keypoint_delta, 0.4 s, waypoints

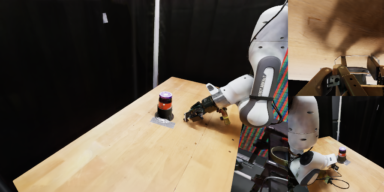R 225 459 606, -67 71 22, -31 0 -95, 41. Camera 473, 0 48 88, 100 0 0

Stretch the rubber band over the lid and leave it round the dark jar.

R497466501507508493509508502
